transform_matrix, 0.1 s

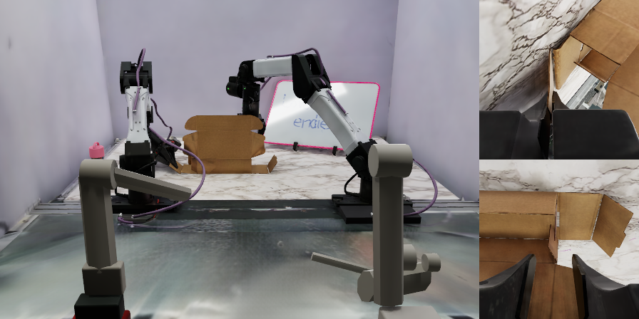R 336 6 87, 4 3 -100, 2 -100 -3, 41. L 318 258 18, -24 -74 -63, 1 -65 76, 1. Camera -1078 50 461, 96 -1 -29, -1 -100 0
right matrix: 0.999 0.025 0.042 0.336 0.023 -0.999 0.035 0.006 0.043 -0.034 -0.998 0.087; gripper: 0.041
left matrix: 0.970 0.008 -0.244 0.318 -0.182 -0.646 -0.741 0.258 -0.164 0.763 -0.625 0.018; gripper: 0.001

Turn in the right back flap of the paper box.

right matrix: 1.000 0.014 0.009 0.333 0.014 -1.000 0.027 0.007 0.009 -0.026 -1.000 0.079; gripper: 0.042
left matrix: 0.970 0.009 -0.244 0.318 -0.181 -0.646 -0.742 0.258 -0.164 0.763 -0.625 0.018; gripper: 0.000
